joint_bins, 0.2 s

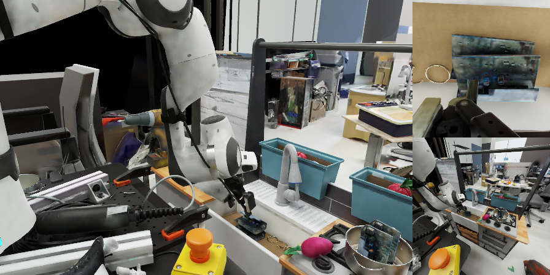R joints 10 68 -10 -101 -40 192 42, 623 74 -12, 33 3 -94, -11 99 -1, 72. Camera 70 -558 512, 53 79 -31, 83 -56 0

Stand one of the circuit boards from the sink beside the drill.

130 128 126 127 129 129 128 205
